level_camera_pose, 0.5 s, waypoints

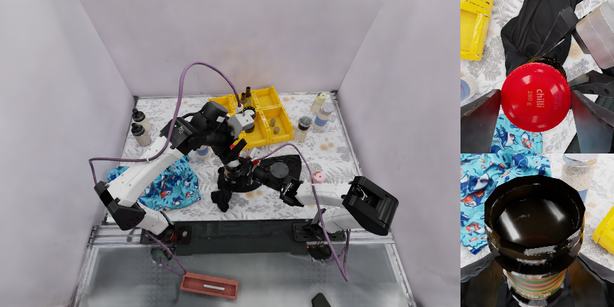R -10 780 399, -88 4 47, 47 3 88, 57. L -16 654 408, 59 73 34, 48 2 -88, 65. Camera 949, -3 86 51, 100 3 0
R497695350412504547547503588057 L496664352559573534548502412065

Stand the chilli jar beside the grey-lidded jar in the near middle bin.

R497693350412502547547503588016 L493663353560573533548501412024
